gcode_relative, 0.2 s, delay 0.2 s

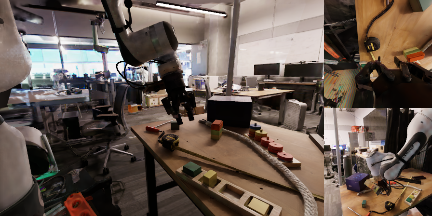R 483 62 93, 2 -37 -93, 100 -5 4, 49. Camera 71 -308 258, 62 75 -21, 77 -64 -3

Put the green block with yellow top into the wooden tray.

G91 G1 X17.3 Y43.4 Z-0.1 A-3.2 B-1.1 C13.1 S48.9
